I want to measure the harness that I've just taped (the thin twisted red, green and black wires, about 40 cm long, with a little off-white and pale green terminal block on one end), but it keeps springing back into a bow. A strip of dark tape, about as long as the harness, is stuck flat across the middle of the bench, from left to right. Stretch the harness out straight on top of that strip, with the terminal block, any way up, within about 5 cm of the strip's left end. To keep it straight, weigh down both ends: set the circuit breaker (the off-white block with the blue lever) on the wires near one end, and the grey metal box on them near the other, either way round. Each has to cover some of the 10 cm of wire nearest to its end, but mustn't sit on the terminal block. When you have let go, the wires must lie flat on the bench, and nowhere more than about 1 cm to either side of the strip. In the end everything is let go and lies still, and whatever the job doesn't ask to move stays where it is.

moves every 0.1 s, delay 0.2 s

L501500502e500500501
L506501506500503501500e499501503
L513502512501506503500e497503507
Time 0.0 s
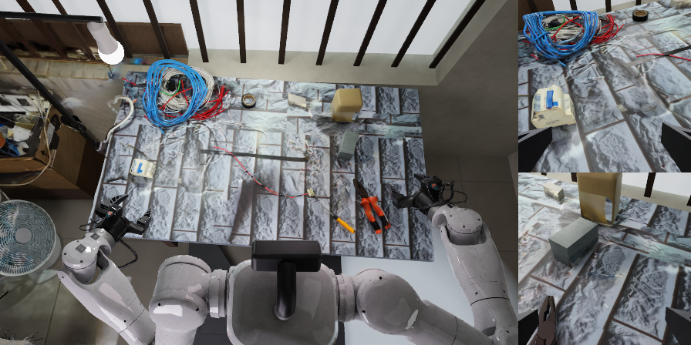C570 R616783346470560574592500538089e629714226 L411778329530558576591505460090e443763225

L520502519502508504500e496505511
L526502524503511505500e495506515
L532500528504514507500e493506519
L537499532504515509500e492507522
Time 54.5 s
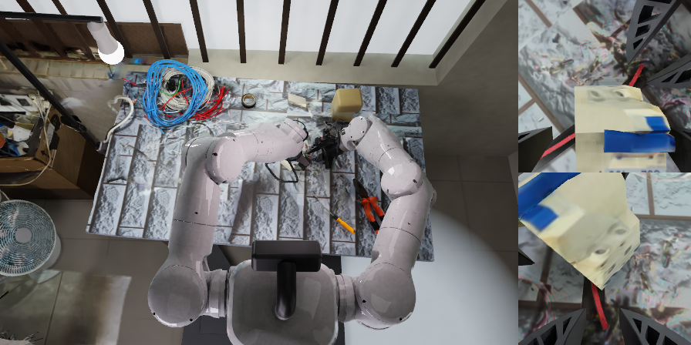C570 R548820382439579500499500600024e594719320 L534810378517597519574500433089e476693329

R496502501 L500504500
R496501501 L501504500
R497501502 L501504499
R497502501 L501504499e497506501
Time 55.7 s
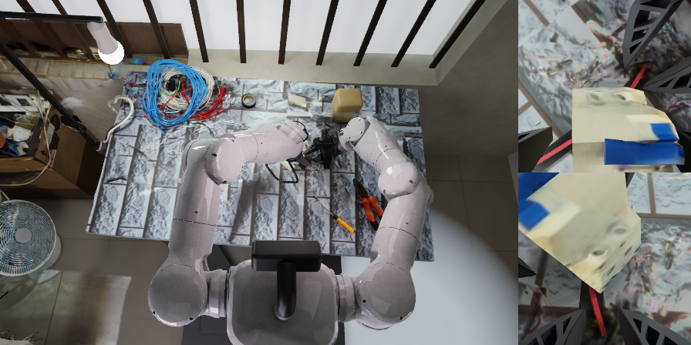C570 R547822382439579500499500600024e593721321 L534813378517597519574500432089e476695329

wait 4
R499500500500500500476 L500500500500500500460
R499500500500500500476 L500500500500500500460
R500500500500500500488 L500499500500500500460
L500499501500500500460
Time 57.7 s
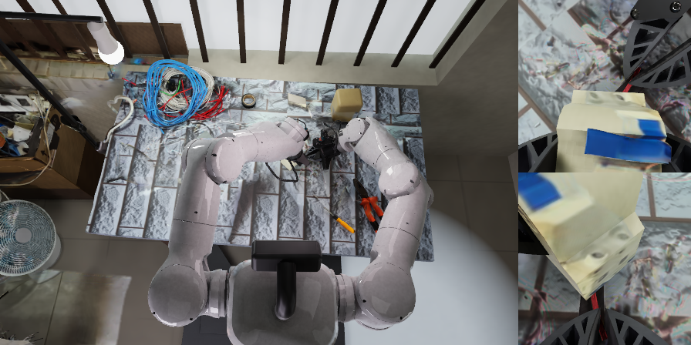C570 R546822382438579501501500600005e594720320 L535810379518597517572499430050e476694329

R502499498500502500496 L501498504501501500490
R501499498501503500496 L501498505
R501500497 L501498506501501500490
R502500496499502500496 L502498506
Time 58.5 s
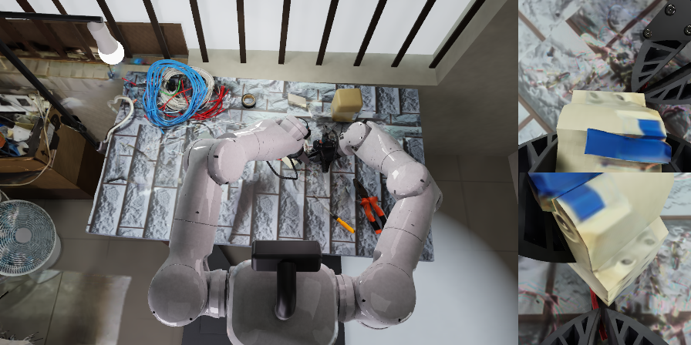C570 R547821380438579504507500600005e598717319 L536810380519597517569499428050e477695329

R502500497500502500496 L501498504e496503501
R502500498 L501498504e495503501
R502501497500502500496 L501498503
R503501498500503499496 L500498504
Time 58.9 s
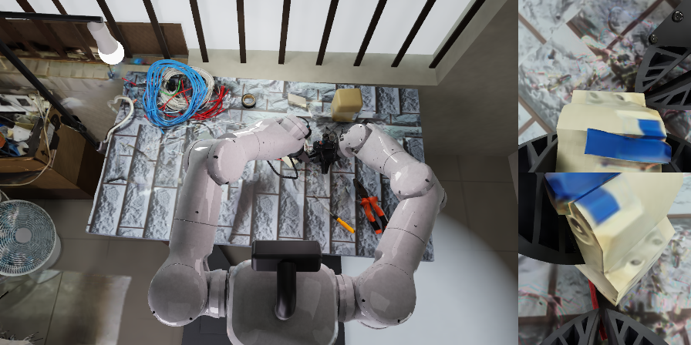C570 R547821379438578505509500600005e599716318 L536810381518597517569500428050e477696329

R503500498 L500498504
R502500499 L500498504
R503501500 L500498502
R503501500
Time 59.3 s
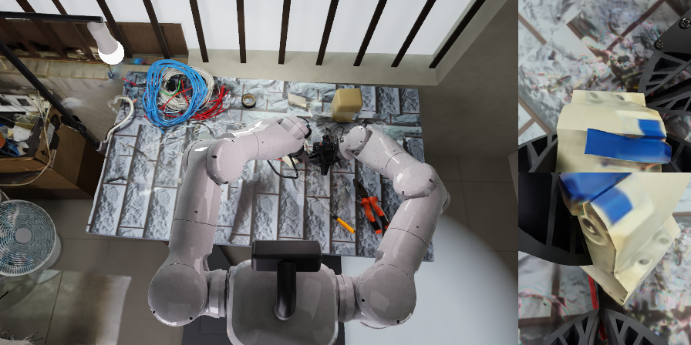C570 R547821378439579507511500599005e600715318 L536810381518597517569500428050e476696329

R502501500
R502501500
hold
hold
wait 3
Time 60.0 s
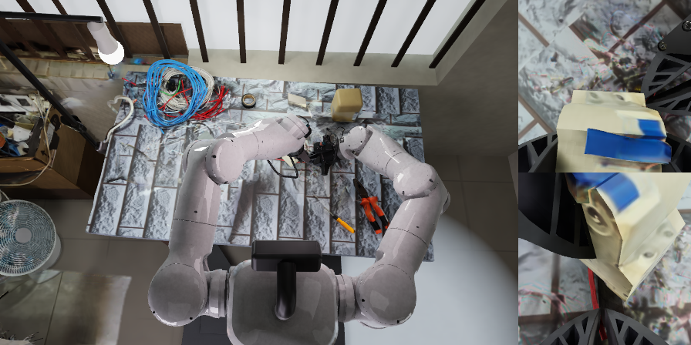C570 R547821378439579507512500599005e601715318 L536810381518597518569500428050e476696329

R501500501
R502500502500502500496
R503500502
R503500501500503500496
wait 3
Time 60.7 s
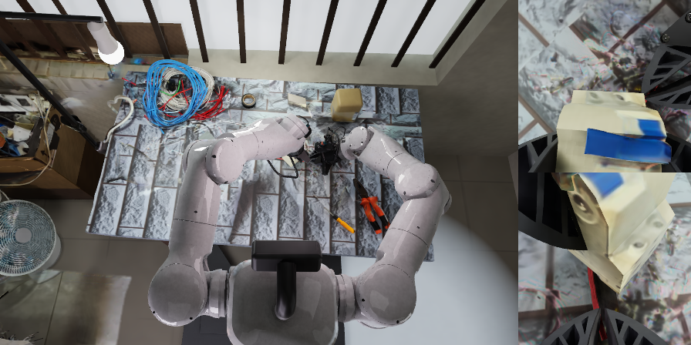C570 R548822379440579509515500599005e601715317 L536810381518597518569500428050e476696329

hold
R499499501 L501501500
L501501501
R500499502 L502502500
R500499502 L503503498
L502503498
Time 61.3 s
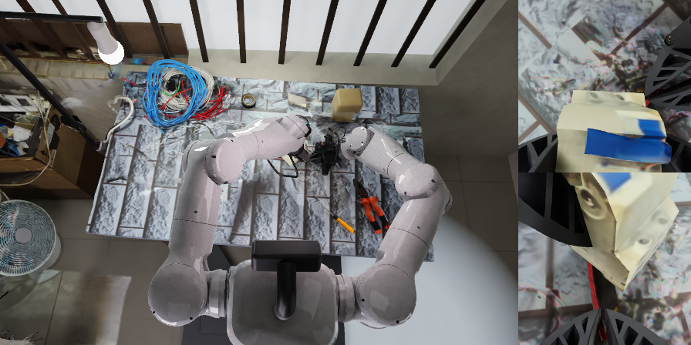C570 R549821379440579509515500599005e601715317 L536809382518597518570500428050e476697329

L502503499
L502503498
L501504497
L501504498
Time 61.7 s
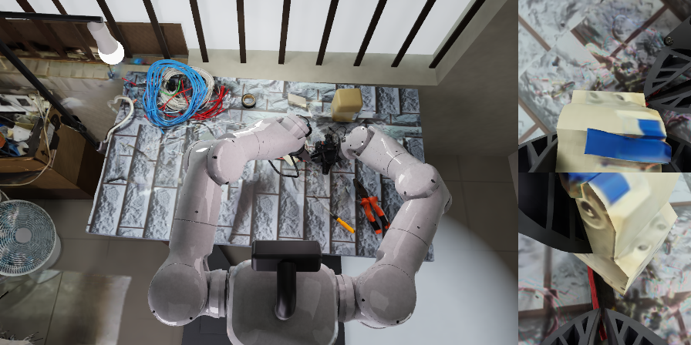C570 R549821379440579509515500599005e601715317 L537810382519596519570500428050e477697329

L501504499
L500504498
L500504498
L500504498
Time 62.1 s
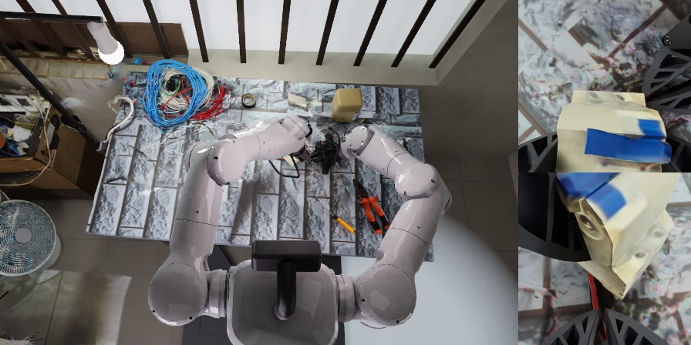C570 R549821379440579509515500599005e601715317 L537811382519596518570500428050e477698329

L500504498
L500503498
L500502499e497504501
L500502499e497504501
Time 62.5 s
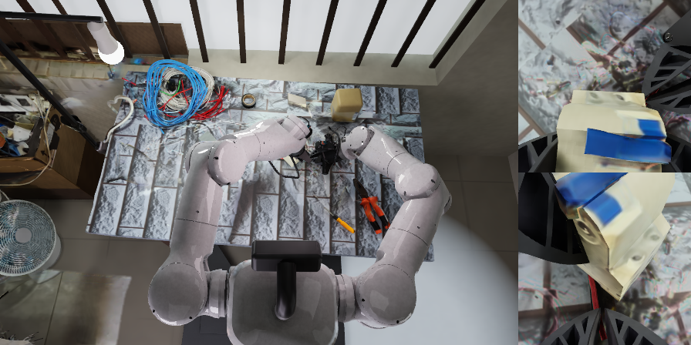C570 R549821379440579509515500599005e601715317 L537812382519597518569500428050e477699329

L500502499
hold
hold
hold
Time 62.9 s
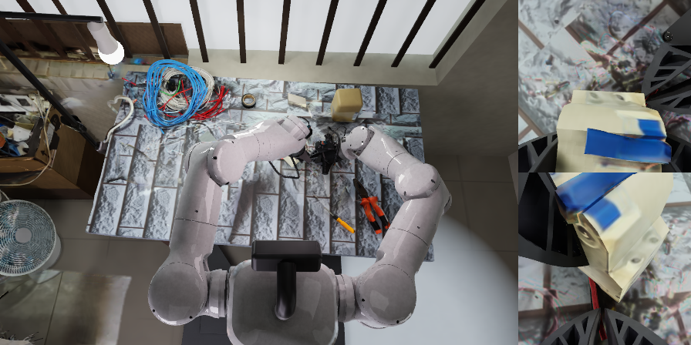C570 R549821379440579509515500599005e601715317 L537812382519597518569500428050e477699329

hold
hold
hold
hold
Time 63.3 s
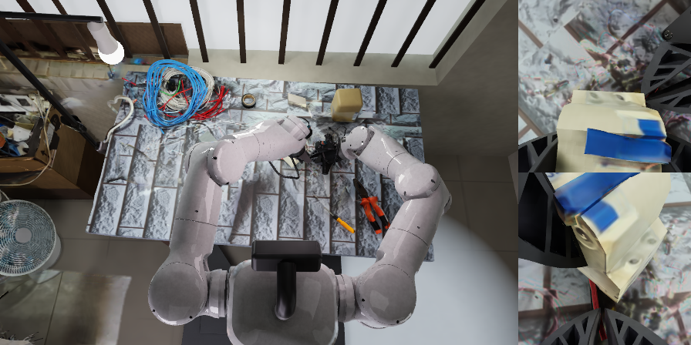C570 R549821379440579509515500599005e601715317 L537812382519597518569500428050e477700329

hold
L499500500500501500533
L499500500500501500533
L499496499500500500527
L499492498500500500508
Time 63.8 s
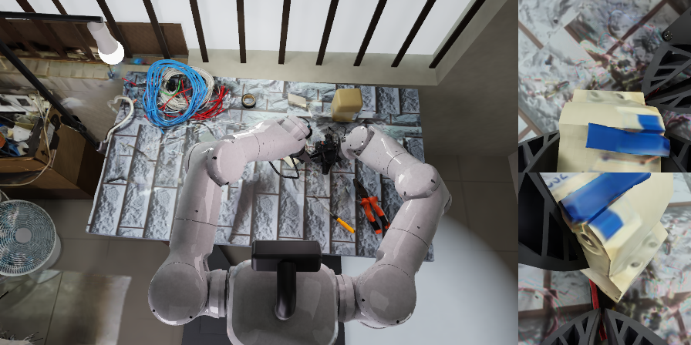C570 R549821379440579509515500599004e601715317 L537812382519597518569500427074e477699329

L499494499
L499498500
hold
hold
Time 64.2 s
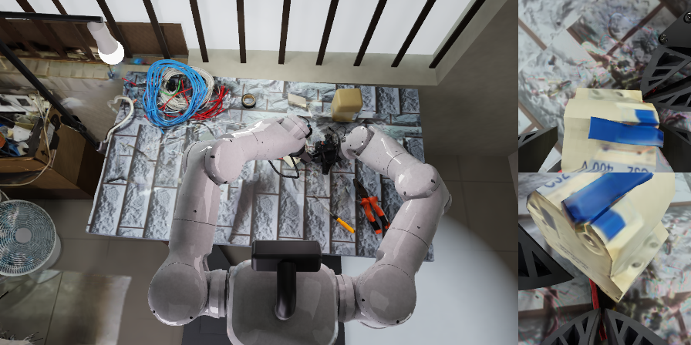C570 R549821379440579509515500599004e601715317 L537810382519597518569500428082e476698329

R500500501500500500514 L499495498
R500500501500500500511 L498491498
R502496500500500500507 L498487499
R505492498 L498487499
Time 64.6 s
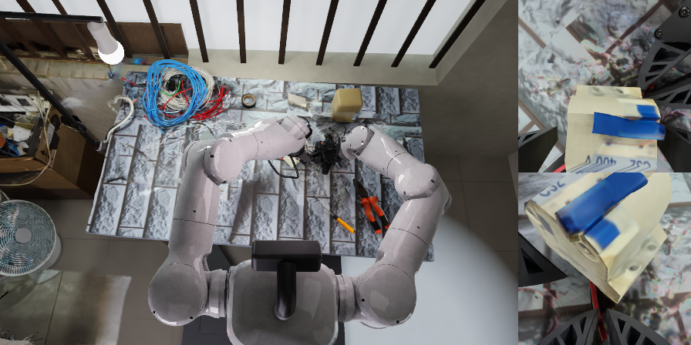C570 R548821380440579509515500599014e601715317 L537808381519597518569500427082e475696329

R508489498 L498487499
R509489497 L498487499
R509490497 L498487499
R509490497 L498487499
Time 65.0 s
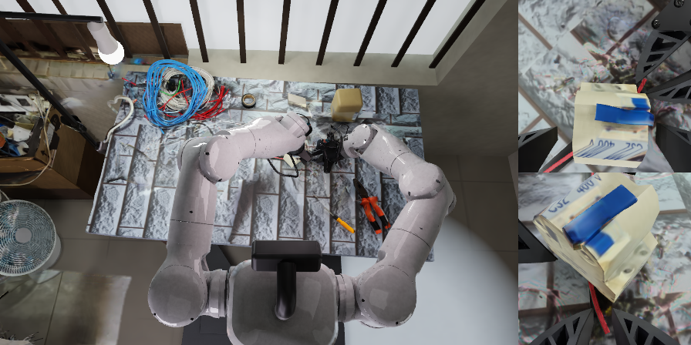C570 R550817379439579509515500599014e603712316 L536804380519597518569500427082e473692329

R509490497 L498488498
R509489498 L498487498
R509490498 L498487498
R509490498 L498487499
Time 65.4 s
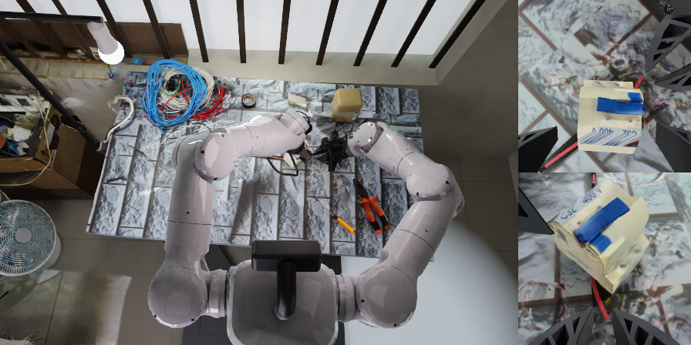C570 R553812379439579509515500599014e606709315 L535799379519597518569500427082e472688329

R506495497 L499493500
R503499498 L500497500
R502502498 L500500500
R502502499
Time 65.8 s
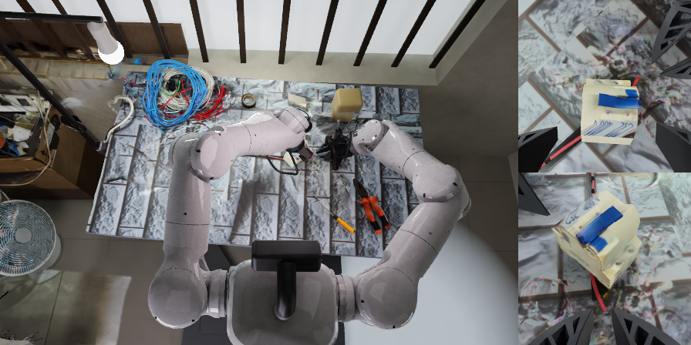C570 R555809379439579509515500599014e608707314 L535796379519597518569500428082e471686328

R502502499
R502501499
hold
hold
hold
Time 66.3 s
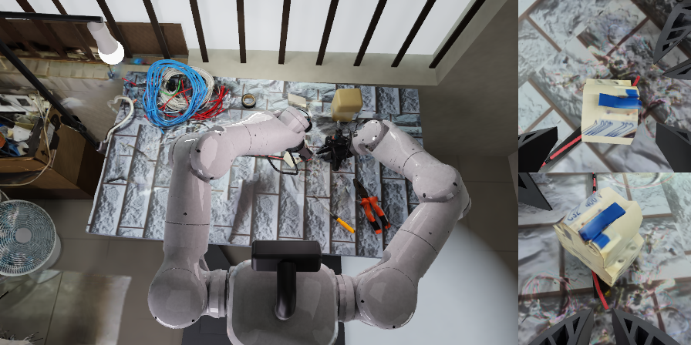C570 R555810378439579509515500599014e608707314 L535795379519597518569500428082e471686328

hold
hold
hold
hold
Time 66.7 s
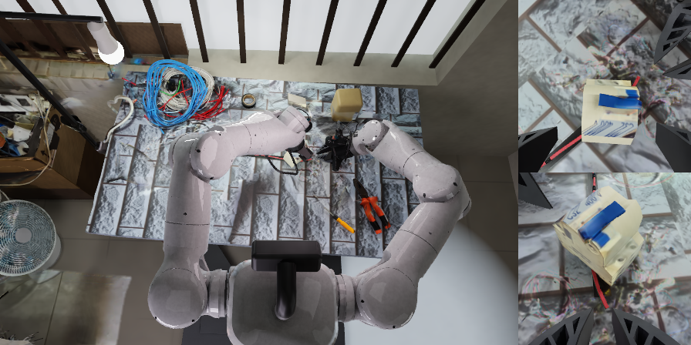C570 R555810378439579509515500599014e608707314 L535795379519597518569500428082e471686328

hold
hold
hold
hold
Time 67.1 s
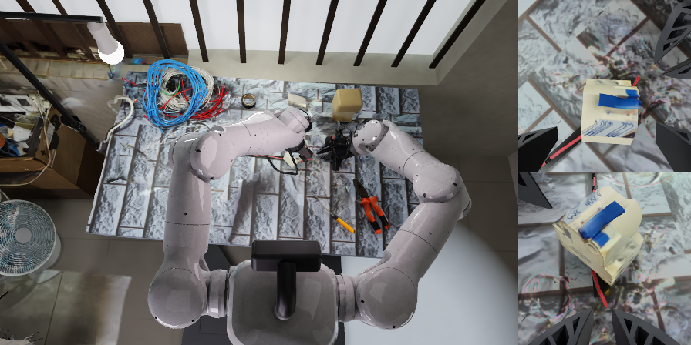C570 R555810378440579509515500599014e608707314 L535795379519597518569500428082e471686328

hold
hold
hold
hold
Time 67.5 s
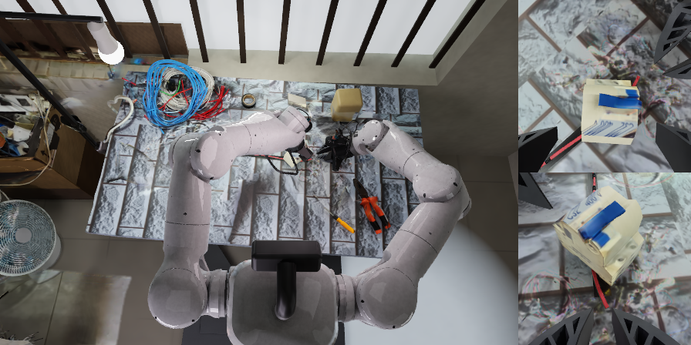C570 R555810378439579509515500599014e608707314 L535796379519597518569500428082e471686328

done
